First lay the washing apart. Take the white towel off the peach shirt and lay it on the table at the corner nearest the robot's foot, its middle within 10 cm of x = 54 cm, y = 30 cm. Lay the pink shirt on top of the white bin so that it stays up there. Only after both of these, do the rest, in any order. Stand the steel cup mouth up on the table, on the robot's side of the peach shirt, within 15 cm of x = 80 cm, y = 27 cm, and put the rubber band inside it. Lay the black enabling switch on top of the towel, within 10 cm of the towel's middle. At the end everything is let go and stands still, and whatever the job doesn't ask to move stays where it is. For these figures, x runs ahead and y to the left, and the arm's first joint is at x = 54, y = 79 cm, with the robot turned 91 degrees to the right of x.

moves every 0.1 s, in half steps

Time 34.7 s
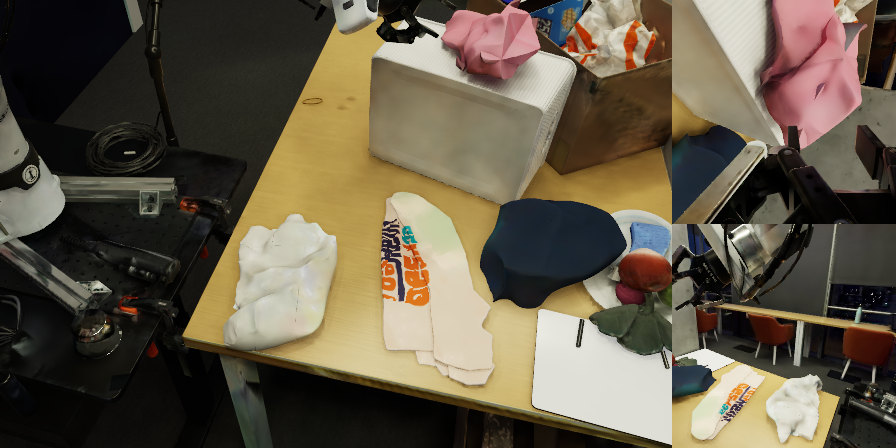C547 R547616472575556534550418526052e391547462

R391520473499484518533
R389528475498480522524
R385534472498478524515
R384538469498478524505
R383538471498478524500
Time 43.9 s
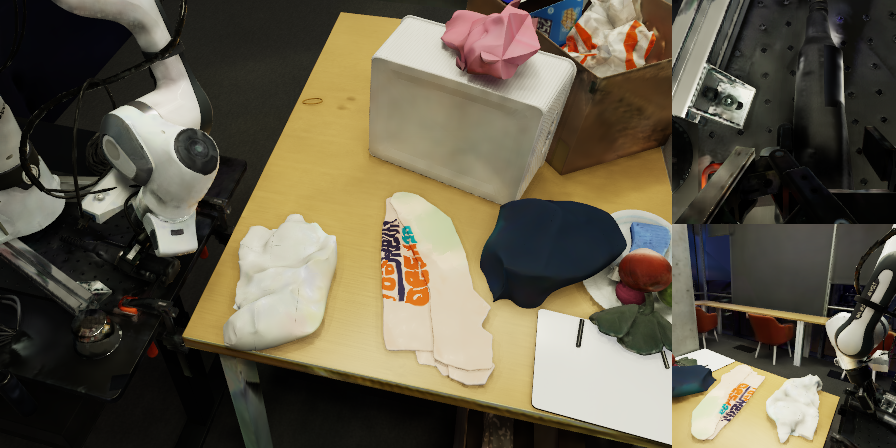C547 R409703416449585515531501595052e394546447

R500512494502500501460
R499510496502500501460
R502504494502500501460e511506507
R502504494502500501460
R502504494
R502504494
R502504494
R502504494
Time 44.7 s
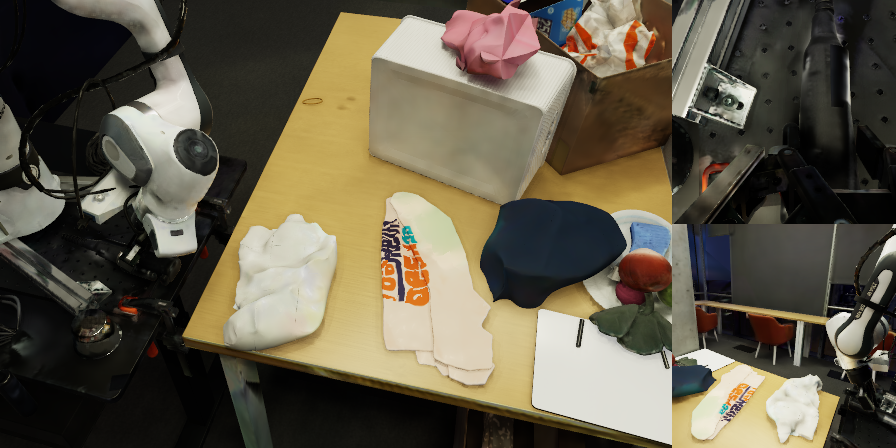C547 R409703416449585516531501595047e395546447

R502504494
R501504496
R501504496
R501504496
R501504496
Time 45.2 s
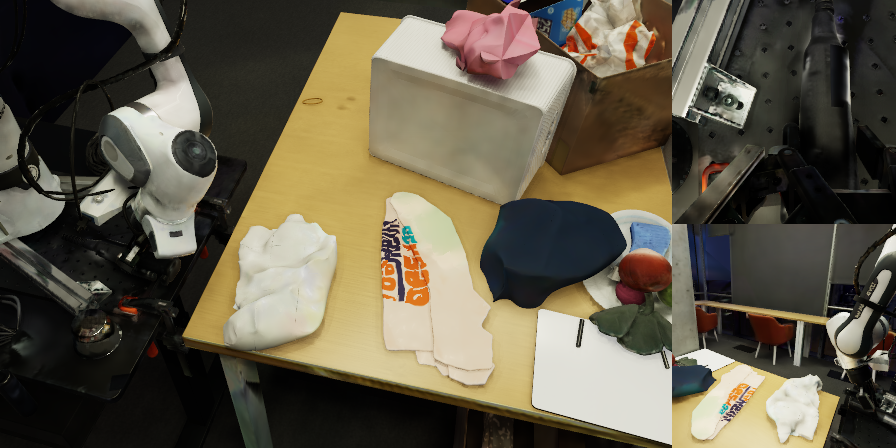C547 R409703416450585517531500595047e394545447

R501504496
R501504496
R501504496
R508468494
R514432493
R528402497
R541382509501500498490
R561386520502500494490
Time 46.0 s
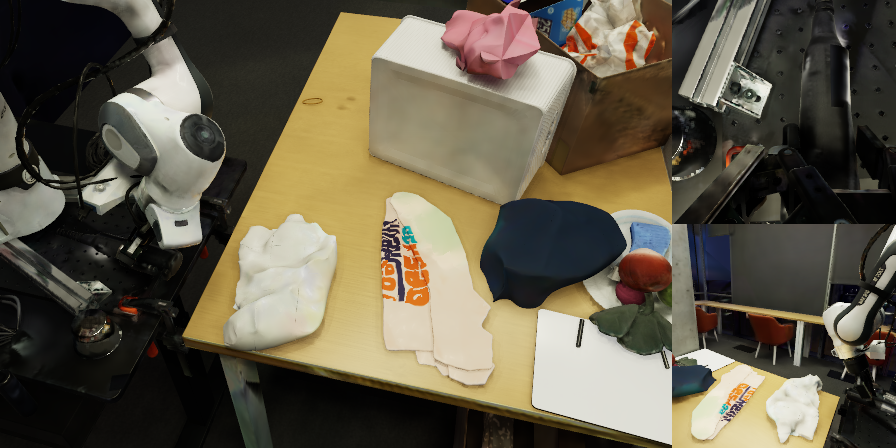C547 R413693413448585514528502596047e388542445

R572398525502498492490
R583424524502496492490
R588444519499494496490
R577462512496494499490
R581478513494492498490
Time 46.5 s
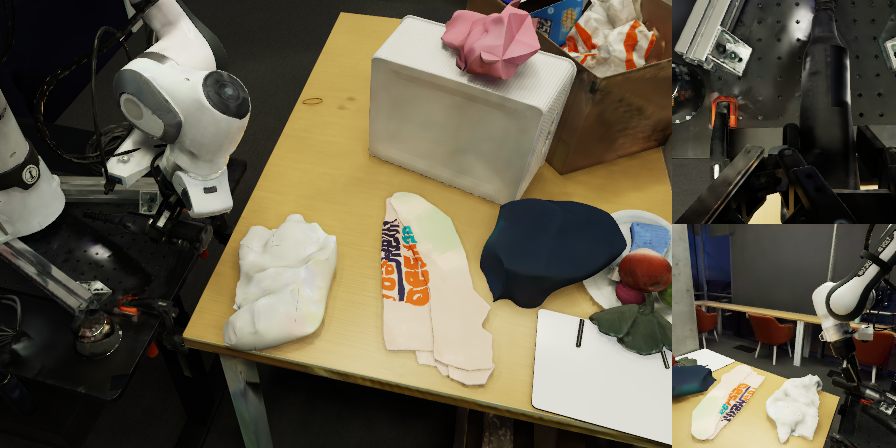C547 R428682416454588514524498597047e381539441

R588490513494490498490
R594496513496488499490
R570498508496490501490
R573500505495488503490
R579500505498488501490
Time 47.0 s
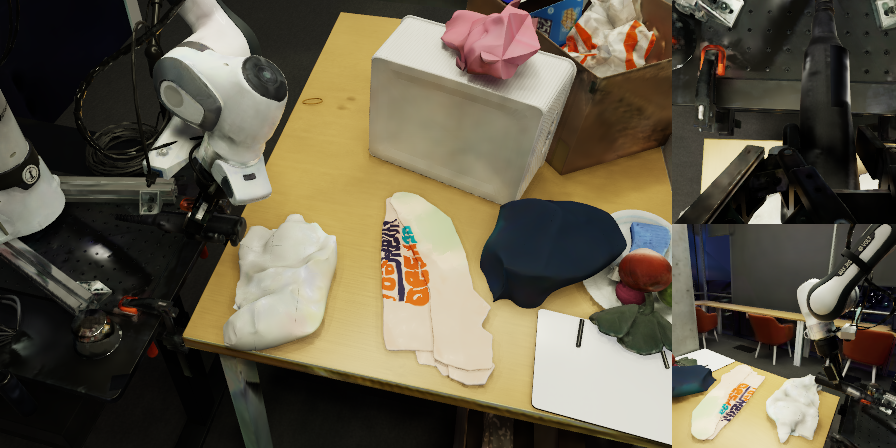C547 R443682418457590509518499598047e389543448

R593498508498486499490
R573496505500490500490
R575498505498490499490
R579498506498490499490
R591498510499488498490
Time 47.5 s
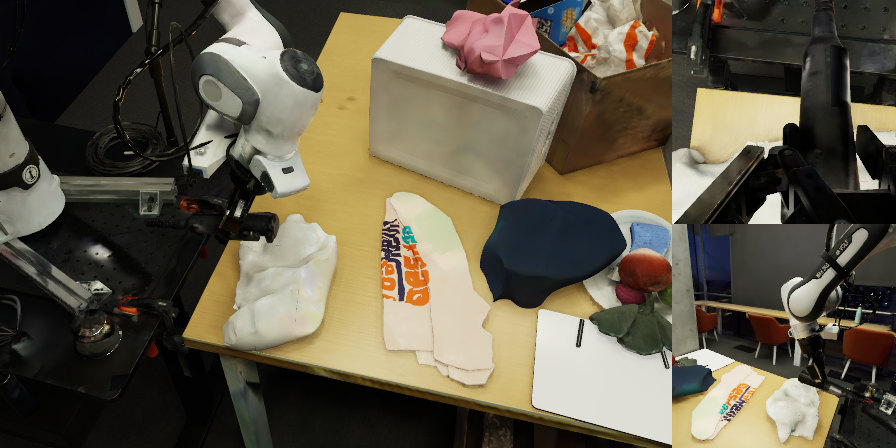C547 R457683419460591505512500599047e397548453

R599504510501488498490
R603510511501488498490
R583512507500490500490
R573522505498490501490
R569530506498492501490
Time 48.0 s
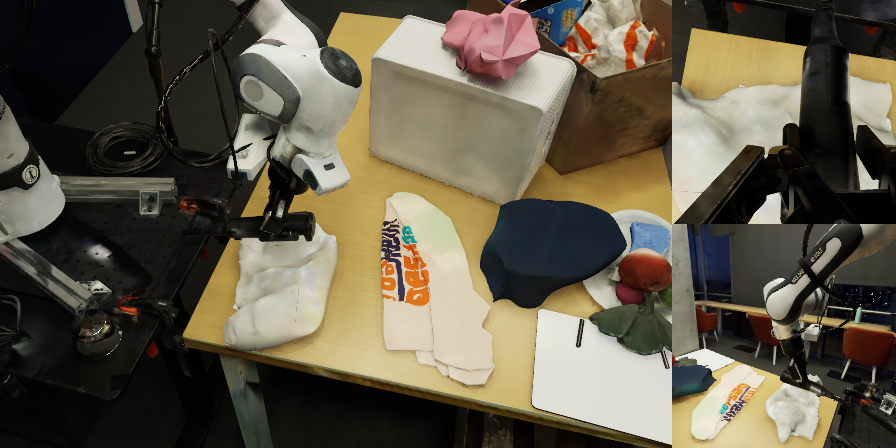C547 R473687420463593502505500600047e406556456

R559542505499494502490
R549552503
R537558500
R530554498
R525546498
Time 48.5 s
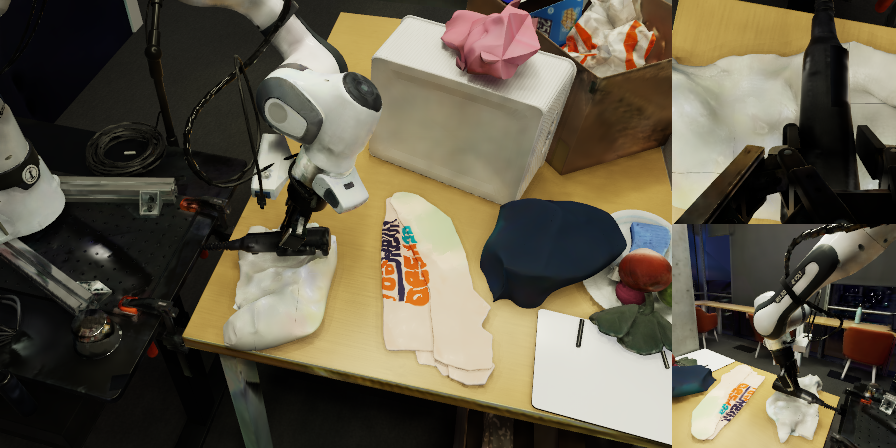C547 R479697420462592501504500600047e414565458

R520528501
R520520503
R519516505
R517516507e511518507
R515522506e513522507
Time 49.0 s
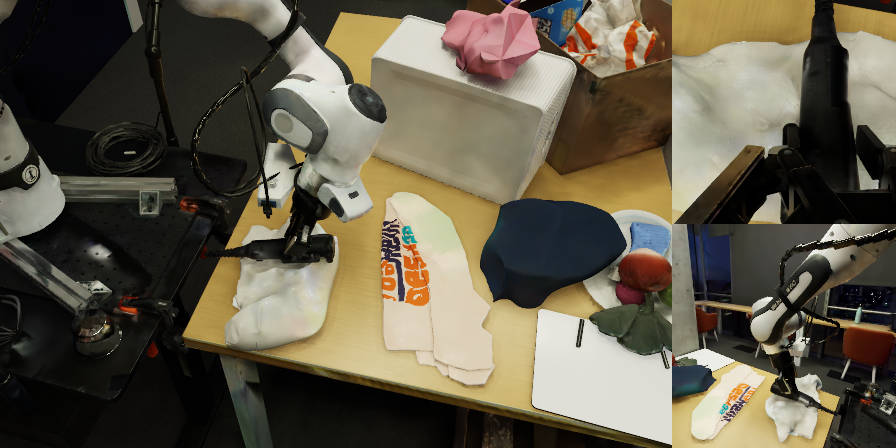C547 R481700420462592501504500600047e417568458

R514526504
R514530502
R513532499
R513530499498498499528
R510526501498498499528
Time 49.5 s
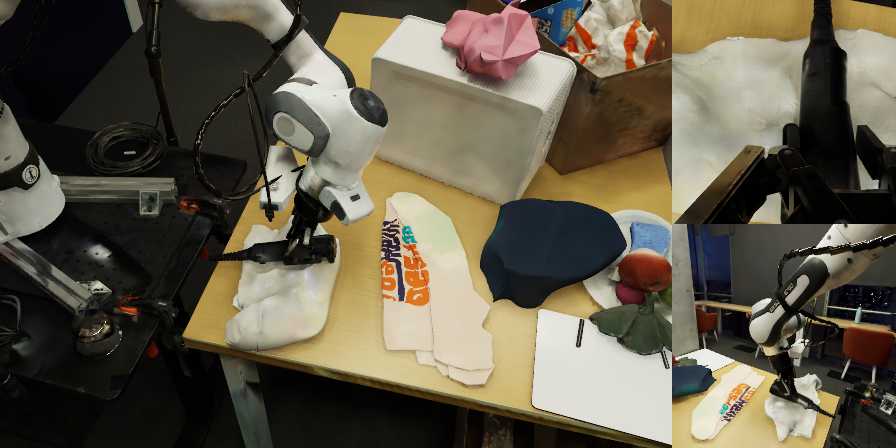C547 R481702420462593502504499600051e418570458

R510526501498498499528
R508520500498498499521
R508514502498498499512
R509508504
R507504506
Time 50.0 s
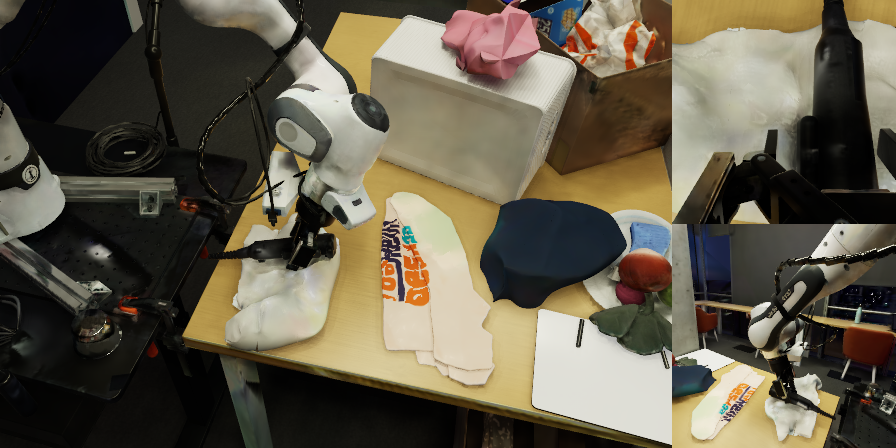C547 R482705420462593501503501600075e419572459

R505502505
hold
hold
hold
hold
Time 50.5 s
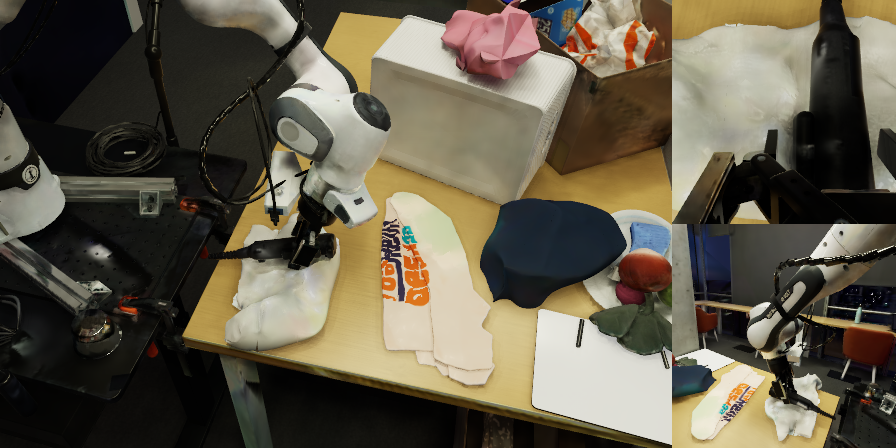C547 R483705420462593500502500600075e419572459

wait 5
R506464500
R515426500
R510400492501504502500
R497382487502506507500
R472388474505512514508
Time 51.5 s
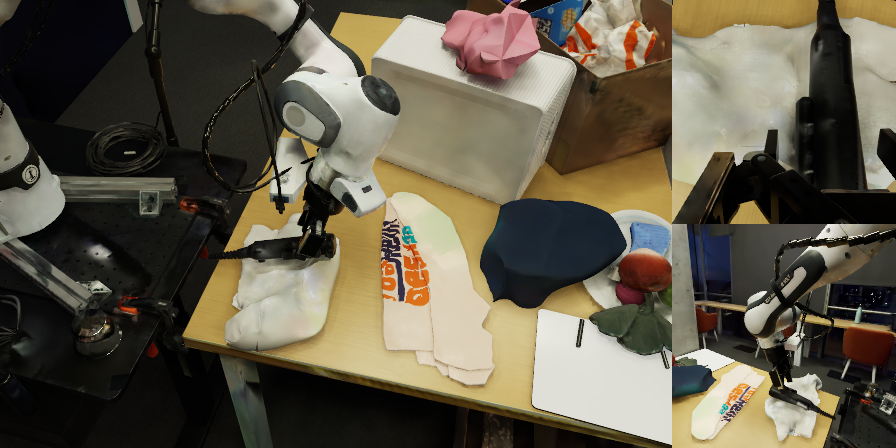C547 R486695419463593502504499600076e418569457

R453404465506516518508
R434432452509522521506
R422452442510524523500
R426468449508522523500
R426476451508522523500
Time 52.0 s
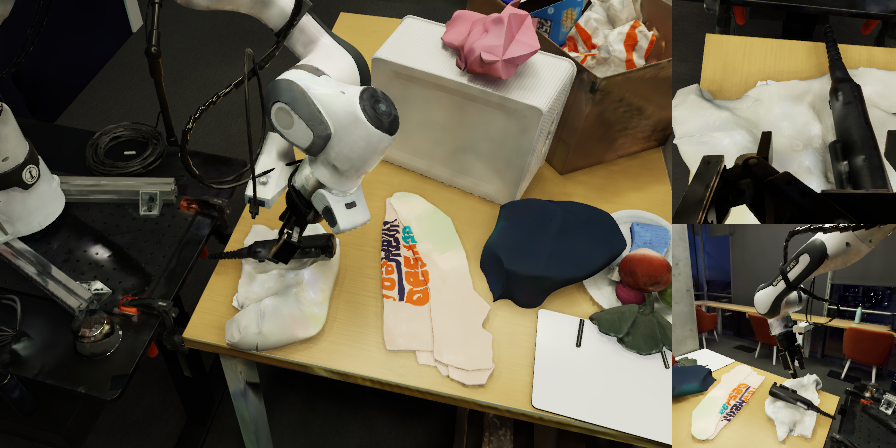C547 R476686409454588514518494598083e416566450

R425480453510524523500
R425482453510524523500
R423486448510526523500
R423488447512526524500
R426490449512526524500
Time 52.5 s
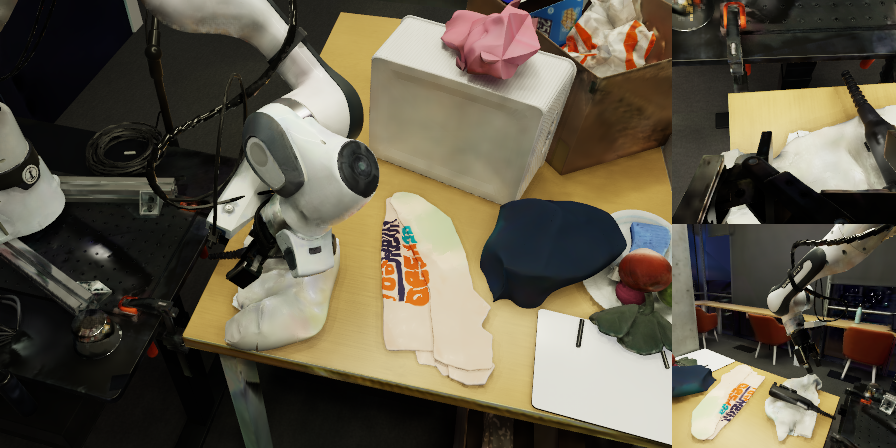C547 R461684399446579528534490594083e418567442

R426492449512526524500
R427492448512526524500
R431492449512524524500
R431490447512524524500
R431490447514524524500
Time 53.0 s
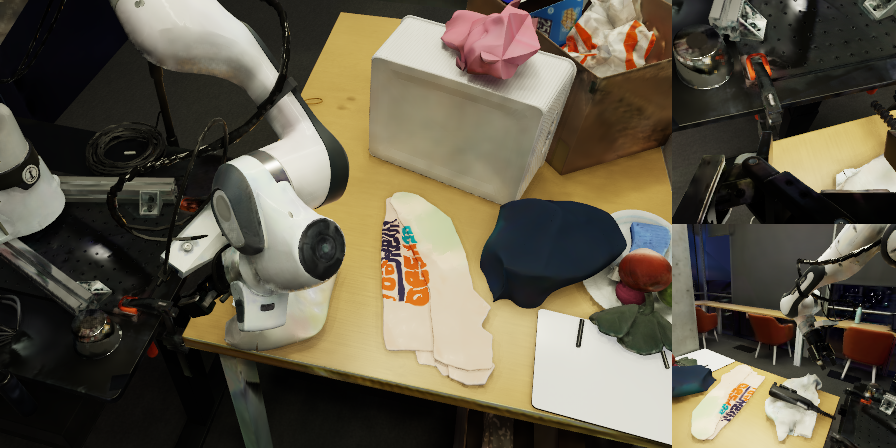C547 R447684388442569543551489585083e420571432

R433490447514524524500
R434490445514524524500
R432490443514524524500
R434490443515524523500
R434490443515524523500
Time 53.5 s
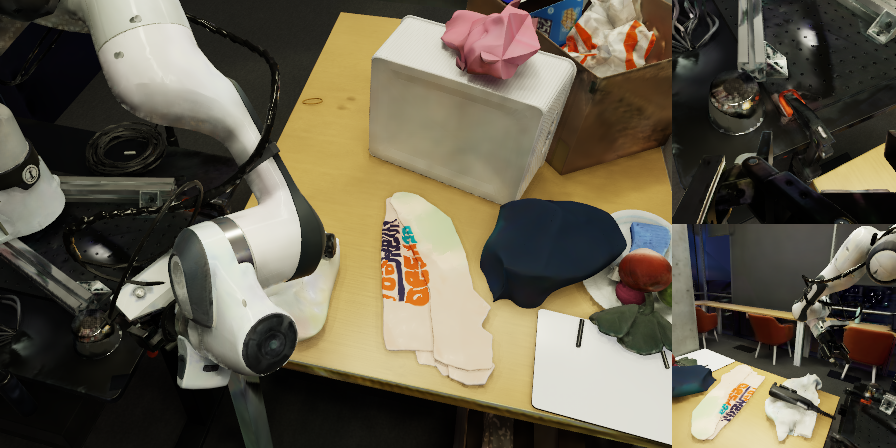C547 R433684377442557558566491575083e421579420

R434490443515524523500e508564438
R436488444513522522500e506566438
R436490444514522524500
R434492443514522524500
R440494447515522523500
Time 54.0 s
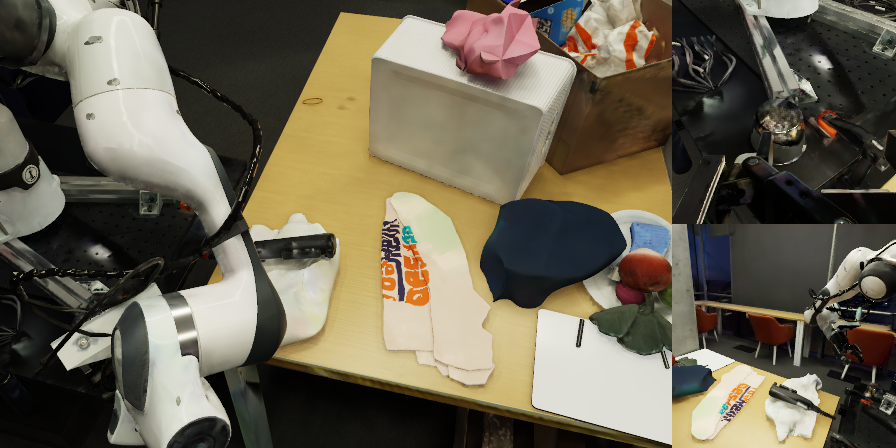C547 R419684367446544572578495562083e421589407

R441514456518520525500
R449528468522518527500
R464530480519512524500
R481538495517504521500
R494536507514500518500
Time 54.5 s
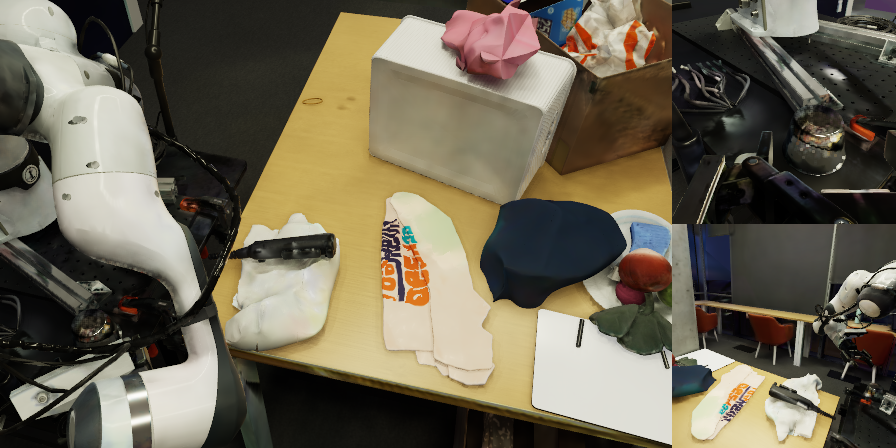C547 R409690362450529582585497553083e417602394

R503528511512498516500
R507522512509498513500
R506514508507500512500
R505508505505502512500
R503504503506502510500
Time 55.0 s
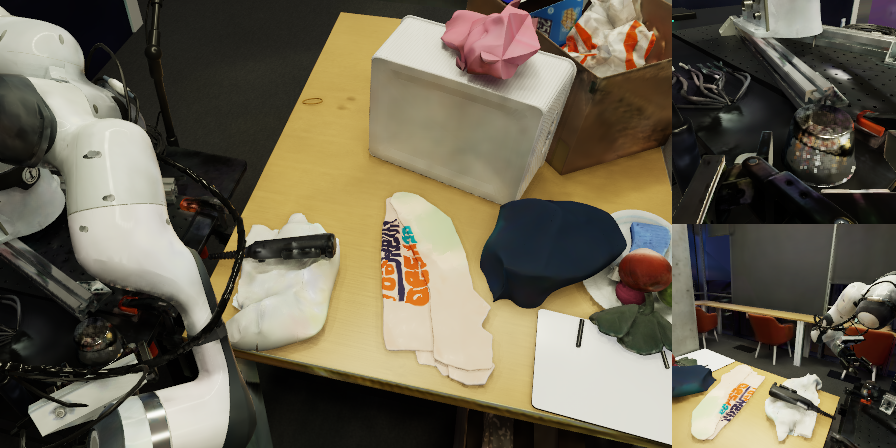C547 R408696364447522582584497555083e417611392

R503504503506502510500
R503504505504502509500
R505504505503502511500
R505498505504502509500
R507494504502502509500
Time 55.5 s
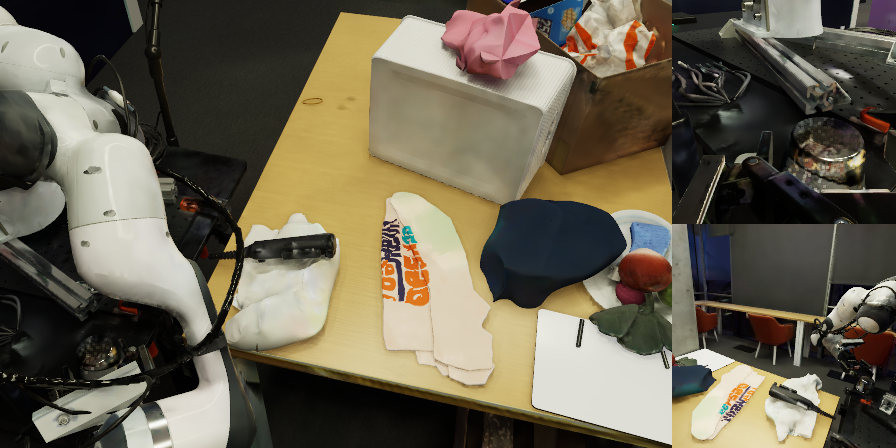C547 R407699364447519583584497554083e416615391

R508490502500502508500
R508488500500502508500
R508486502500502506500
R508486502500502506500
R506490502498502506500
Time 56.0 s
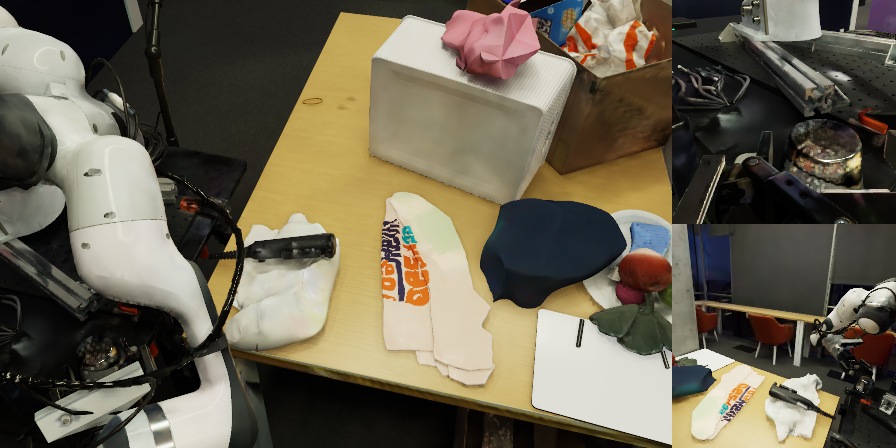C547 R408698365447518583584499554083e416616391

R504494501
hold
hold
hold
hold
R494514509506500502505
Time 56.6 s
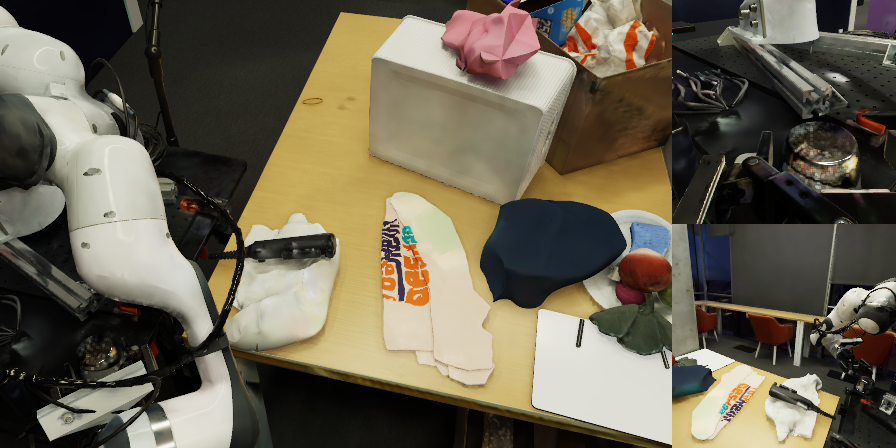C547 R408698365447517583584500554083e416616391

R488526513507500504505
R486530515509500504505
R483530516507500504500
R485524517507500504500
R488518515
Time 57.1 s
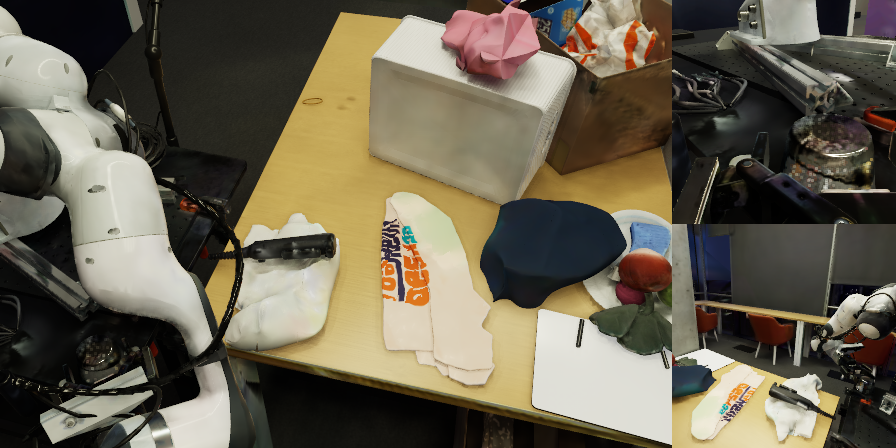C547 R405703368447512584585501553089e415620390

R493512513
R493506513
R492502514
R489502518e505476505
R488502522e509472506
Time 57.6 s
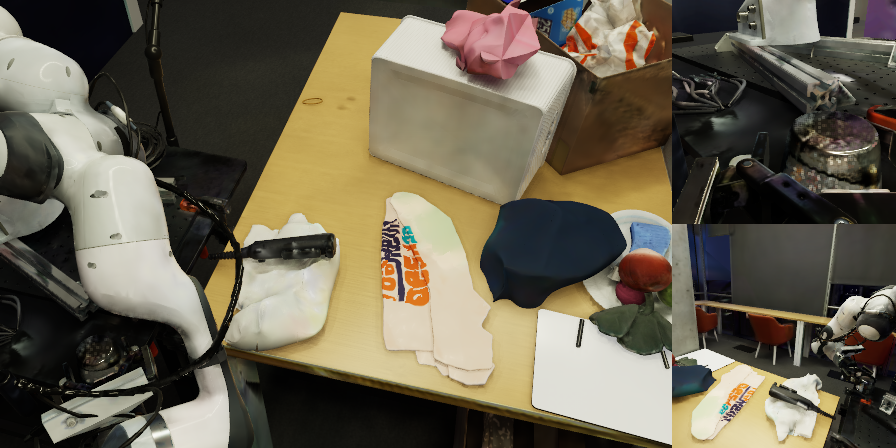C547 R404704369447510585585500553089e415621390

R489500518
R491496512
R492492508
R492490506
R493490504498496499460
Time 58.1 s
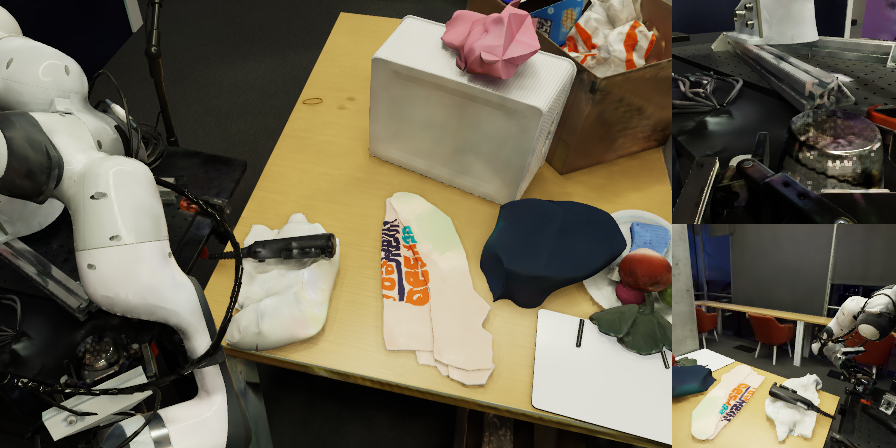C547 R404705371448509585585500552087e415621391

R493492504498496499460
R492492506498498499460
R492494506500500500460
R492496506500500500460
R495498505501500502460
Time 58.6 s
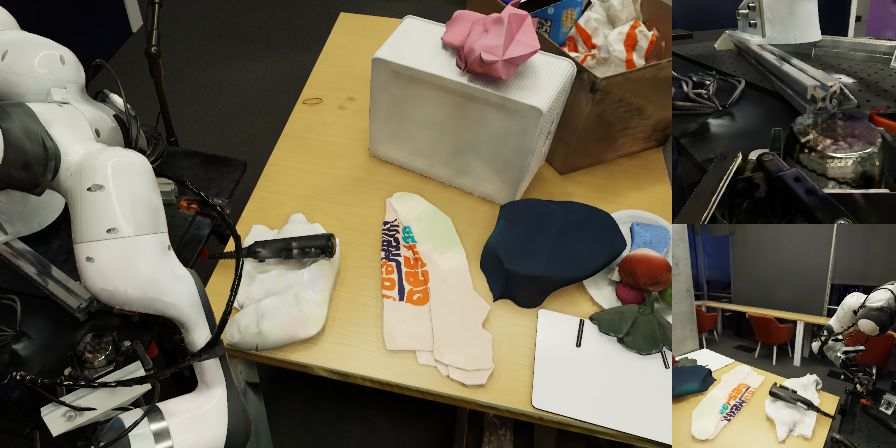C547 R403704371447511584585500553070e416618391

R495500503501500502460
hold
hold
hold
hold
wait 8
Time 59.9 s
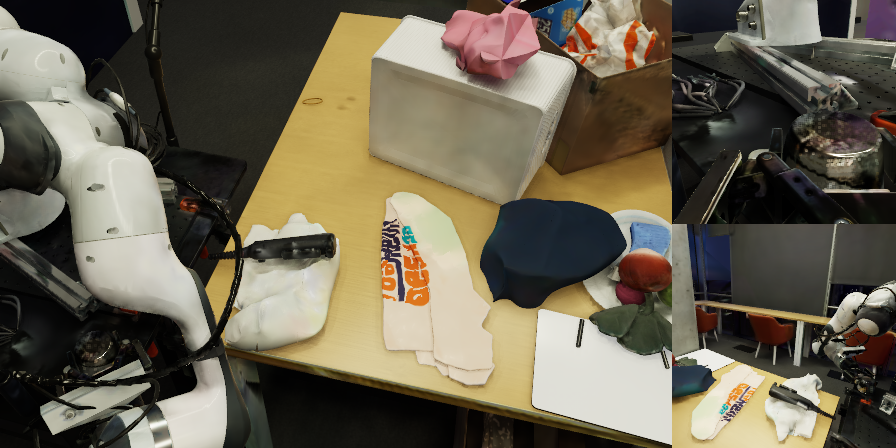C547 R403704372447510584585500553069e416618391

hold
hold
hold
hold
hold
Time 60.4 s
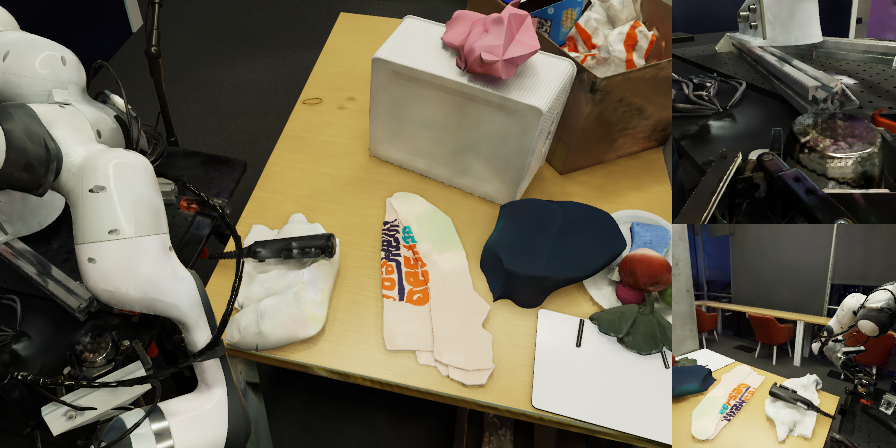C547 R403704372447510584584501554069e416618391

hold
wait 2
R511456499501498488490
R523412500504496478490
R533382509509494467490
R540368521512492462490
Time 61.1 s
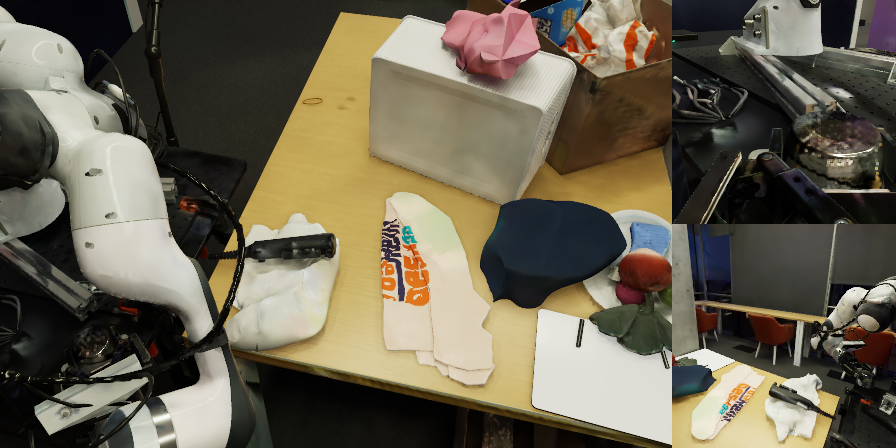C547 R406695369446512583583493555069e417612393

R538380543517488459490
R534400559521486458490
R529426576528482458490
R529448586534478459490
R528462590536474458490
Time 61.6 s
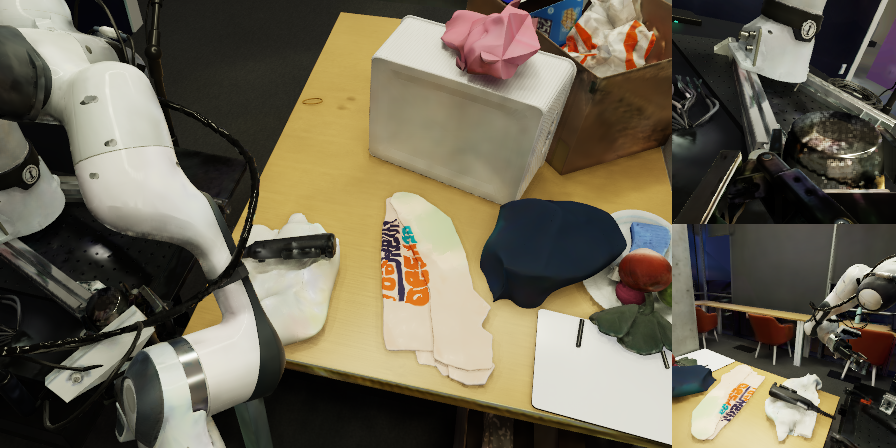C547 R415679377441514579573466560069e420597400

R528468590534474457490
R526470588534474457490
R525470585532474457490
R525468583533474455490
R526468581533474455490
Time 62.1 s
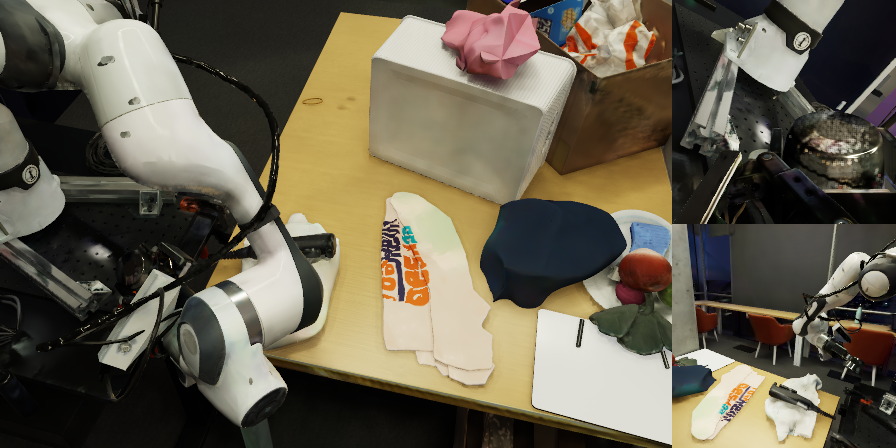C547 R423674391431511572552439560069e422589408

R526468581533474455490
R524470581533474455490
R524472581533472455490
R522472580535472455490
R522474580535472455490
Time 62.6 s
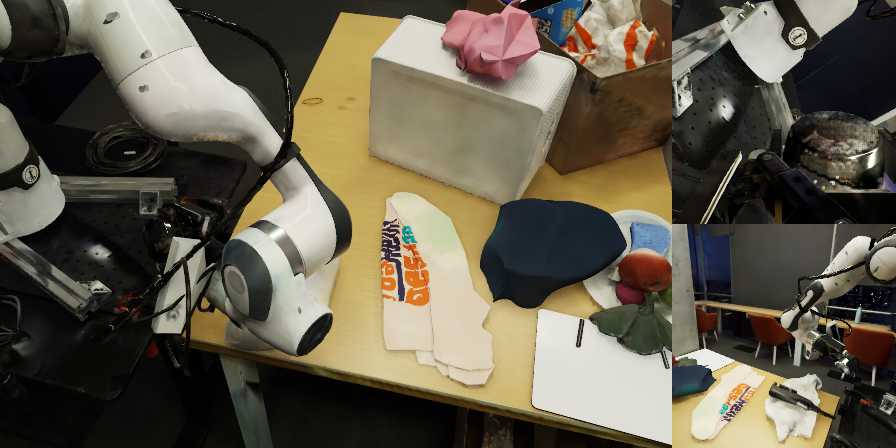C547 R431669404424515563526418551069e421581415

R522474580535472455490
R522478582535474455490e482438551
R522482582535474455490e480440551
R523488585535474455490
R524492587537476456490
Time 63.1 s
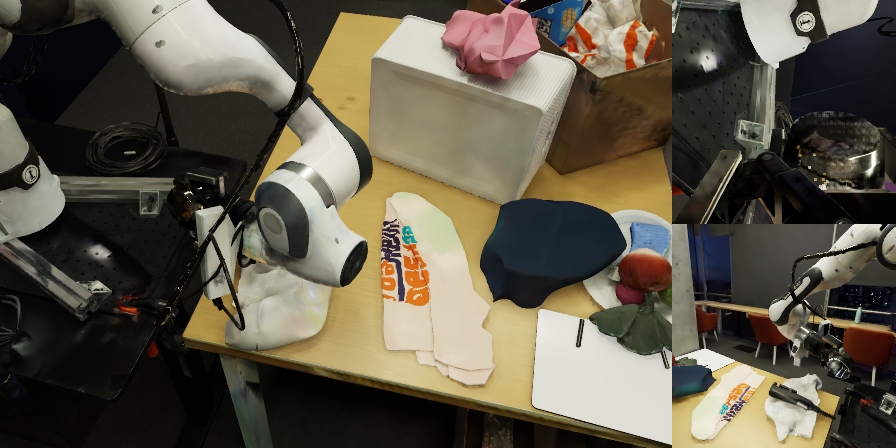C547 R438665417418521553498406534069e420575422

R526498590538478456490
R527502592538478456490
R529508595541480455490
R528510596541482455490
R530514599540482457490
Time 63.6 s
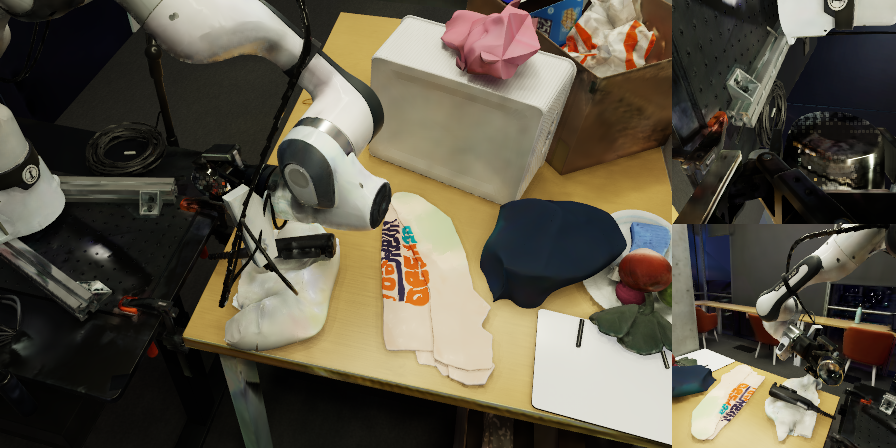C547 R446666431417529547472405510069e419572427

R530518599540482457490
R529524601542482457490
R529528601542484457490
R517520577533488469490
R515524576533490469490
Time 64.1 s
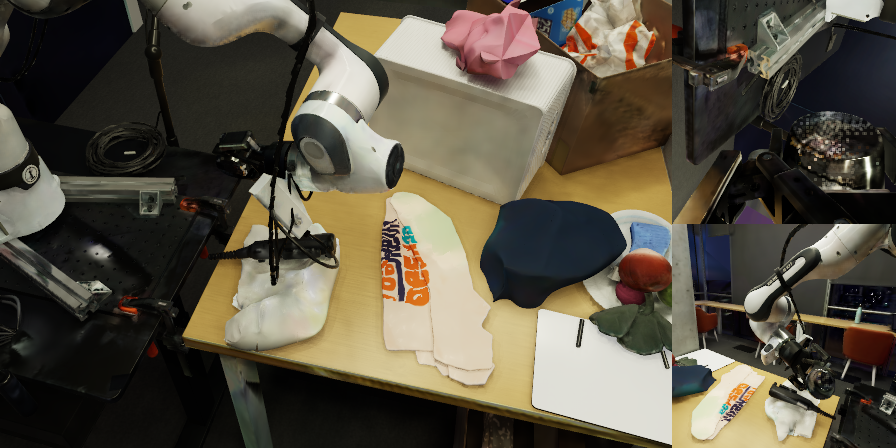C547 R453669446419537545453413486069e420571430

R520528580535488468490
R515526568530492473490
R519532575530490471490
R524538583535488470490
R518536573530490473490
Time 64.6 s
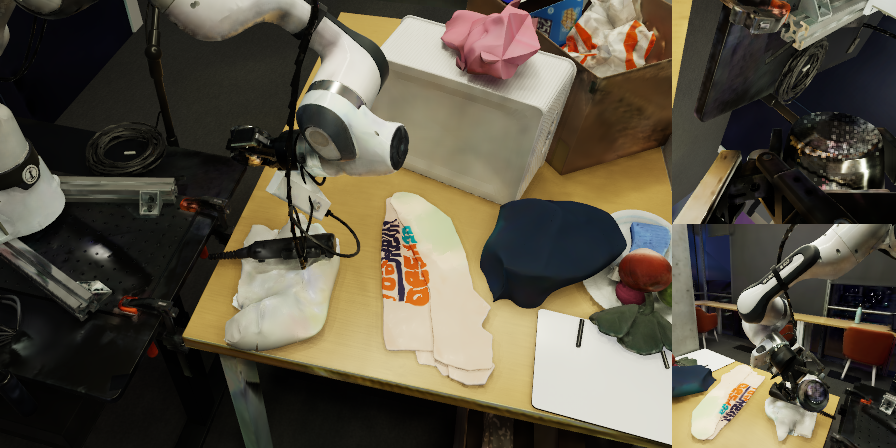C547 R458673457422541546442425469069e420572432

R520540580532488473490
R527544586535488470490
R524538573532490473490
R527538578532488471490
R534540583535486470490e516522527
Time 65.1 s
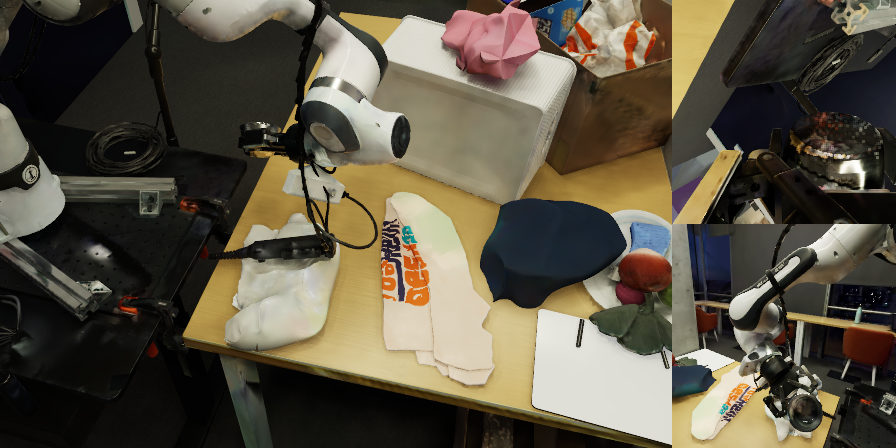C547 R462679468425545548435440453069e422574434

R531534572530490473490
R531540579532488471490
R534544583535486470490
R529538572531488475490
R529550572532488473490
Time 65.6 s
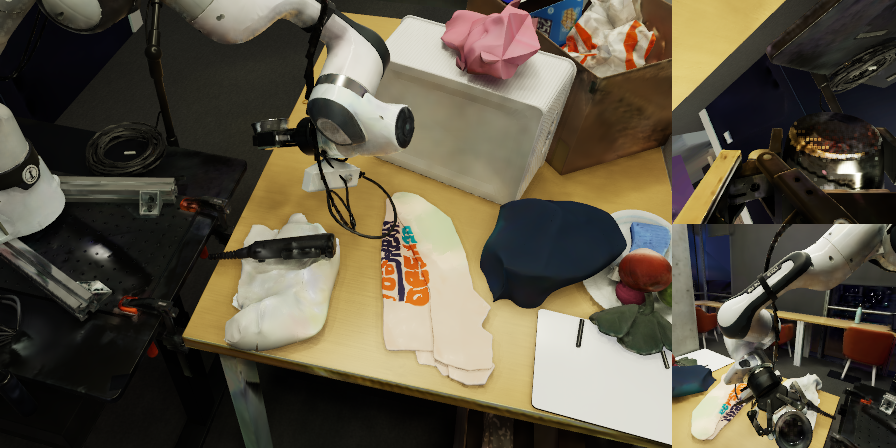C547 R467684480428547550432459440069e425578437

R531562572534486472490
R525556562529488475490
R521570559529488477490
R519580555531486477490
R517584552531486477490
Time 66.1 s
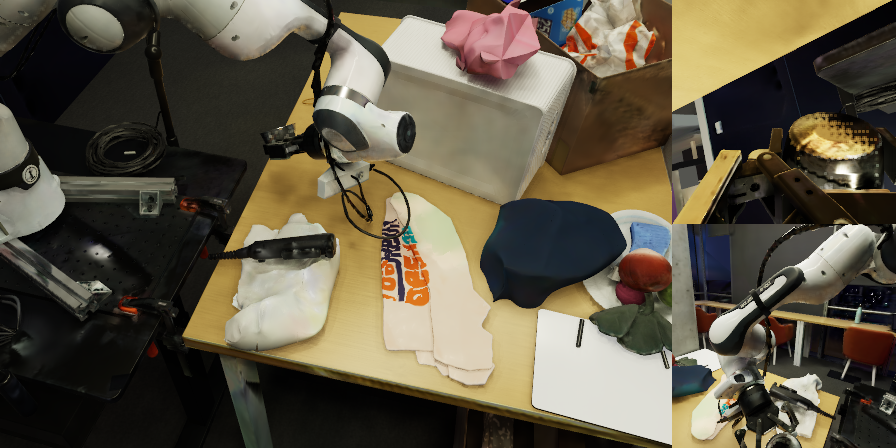C547 R471695488430549552433478429069e428586438

R513584545528486481490
R511576538523488483490
R508566531519490484490
R507554527516490486490
R506544524514492487490
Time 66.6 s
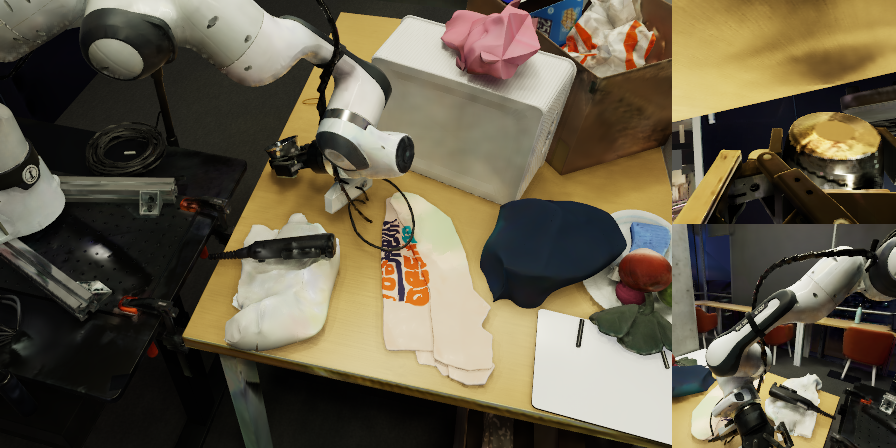C547 R472706491430547554435491424069e431595439

R505536522511492489490
R503534521509492488490
R501532521507492489490
R499532520507492489490
R499534520507492489490
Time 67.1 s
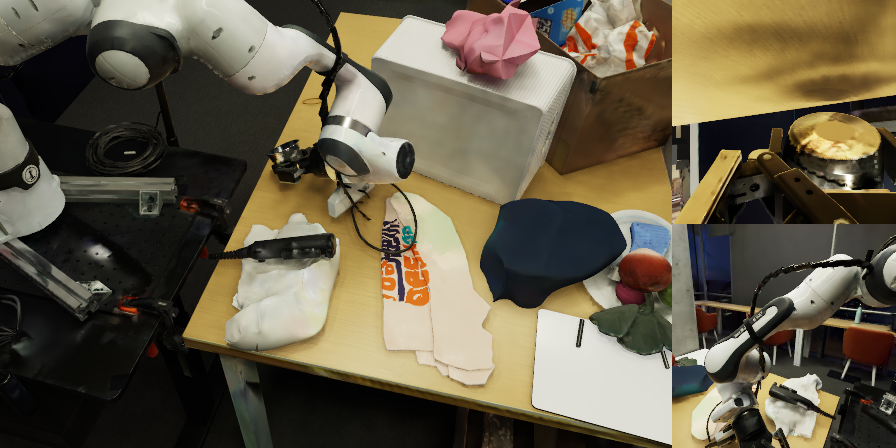C547 R473710492431547554436495423069e432599439

R497530518507492489490
R498524516506494491490e503514497
R496518515504494493490e501508496
R496514514504496493490
R498510514503498495490
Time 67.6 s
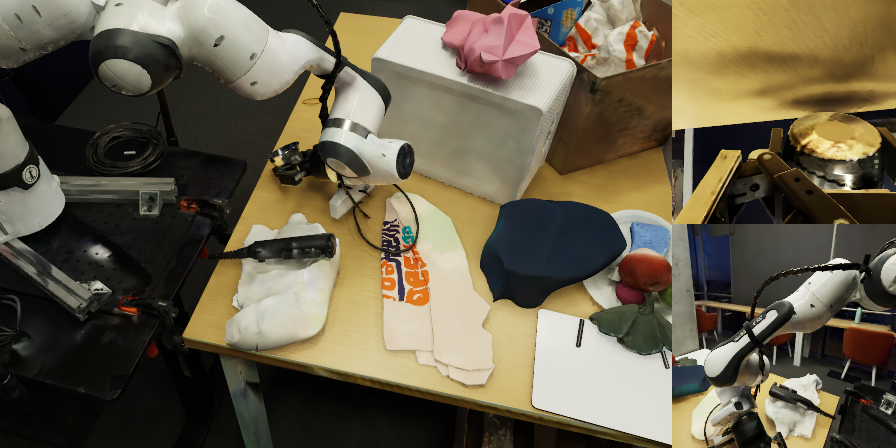C547 R473712493431548554438498422069e432601438

R497510512503498495490
R495508511
R494508507
R493504502
R494502500
